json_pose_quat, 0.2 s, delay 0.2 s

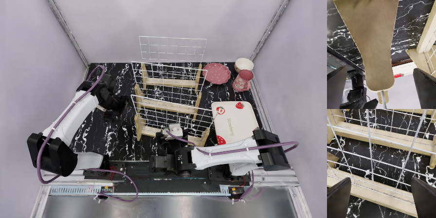R 141 -16 182, 98 13 -17, 13 -99 3, 73. L 221 176 167, 11 -29 -95, 96 -22 18, 84. Camera -142 -5 854, 51 3 -86, 4 -100 -1
{"right": {"position": [0.141, -0.016, 0.182], "rotation": [0.031, -0.764, -0.061, -0.642], "gripper": 0.073}, "left": {"position": [0.221, 0.176, 0.167], "rotation": [0.148, 0.780, 0.606, -0.046], "gripper": 0.084}}

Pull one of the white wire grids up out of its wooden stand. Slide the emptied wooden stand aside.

{"right": {"position": [0.178, -0.021, 0.184], "rotation": [-0.007, -0.764, -0.009, -0.646], "gripper": 0.074}, "left": {"position": [0.215, 0.152, 0.168], "rotation": [0.148, 0.775, 0.613, -0.044], "gripper": 0.075}}
